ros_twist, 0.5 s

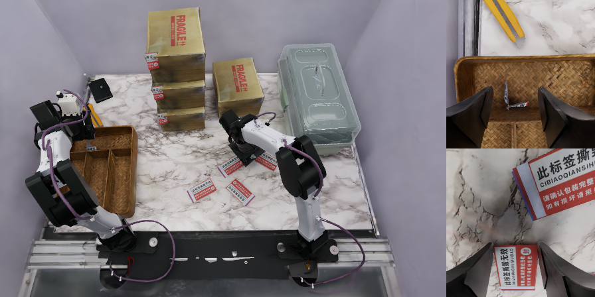R 329 -85 16, 19 -25 -95, -79 -61 0, 52. L 363 499 121, 72 8 -69, 11 -99 0, 53. Camera -133 -19 982, 46 1 -89, 4 -100 1

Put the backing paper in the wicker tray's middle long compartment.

right_twist: {linear: {x: 0.000, y: 0.000, z: 0.022}, angular: {x: 0.00, y: 0.00, z: 0.00}}
right_gripper: {position: 0.046}
left_twist: {linear: {x: -0.030, y: -0.135, z: 0.014}, angular: {x: -0.08, y: -0.15, z: -0.21}}
left_gripper: {position: 0.054}
